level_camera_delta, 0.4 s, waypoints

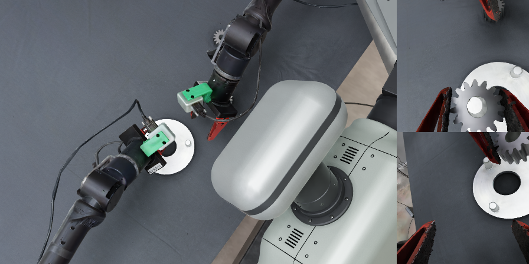R 13 1075 213, -37 69 -63, -49 43 76, 68. L -92 1096 193, 38 71 59, 61 28 -74, 42. Camera 1205, 0 98 18, 100 0 0

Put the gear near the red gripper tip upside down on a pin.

R487527505533463535501 L478528526477474478458
